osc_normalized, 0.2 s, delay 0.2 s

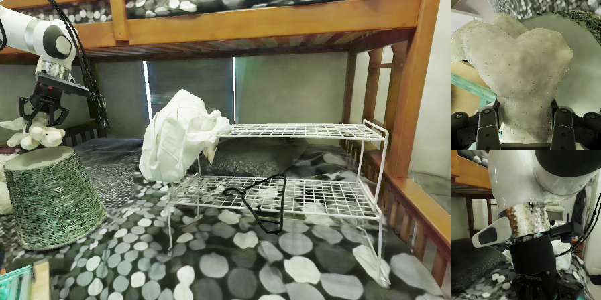R 144 495 377, -40 -8 -91, 88 26 -41, 47. Camera 213 -501 538, 51 81 -29, 84 -54 -4

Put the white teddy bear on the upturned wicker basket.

[0.002, -0.001, -0.037, 0.000, 0.000, 0.000, 0.81]
